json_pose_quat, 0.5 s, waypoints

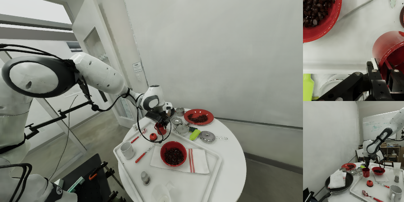R 655 -68 126, 0 1 -100, 0 100 1, 8. Camera 304 -470 592, 55 74 -38, 71 -66 -25
{"arm": {"position": [0.655, -0.068, 0.126], "rotation": [0.002, -0.001, 1.000, 0.005], "gripper": 0.008}}

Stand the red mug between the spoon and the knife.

{"arm": {"position": [0.571, -0.021, 0.162], "rotation": [0.002, -0.017, 1.000, 0.000], "gripper": 0.000}}
